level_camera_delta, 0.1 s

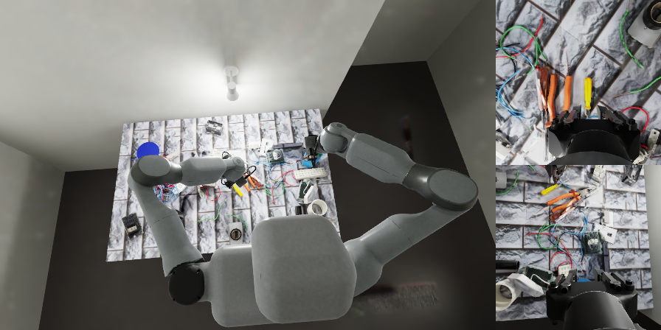R 230 1101 441, -19 97 17, -9 -19 98, 34. L -80 1291 349, 0 100 0, -77 0 -64, 32. Camera 1354, -1 94 34, 100 1 0

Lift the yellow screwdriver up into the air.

R481499488496516526505 L501500500500500500499
